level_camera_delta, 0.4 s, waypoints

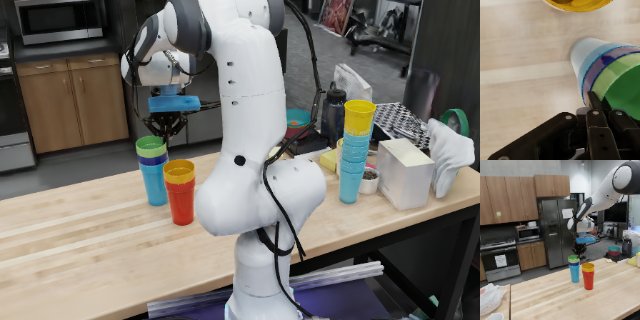R -224 671 1237, -8 100 -3, -95 -9 -29, 3. Camera 867, 0 51 86, 100 1 0

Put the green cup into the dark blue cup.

R500500501501500500529
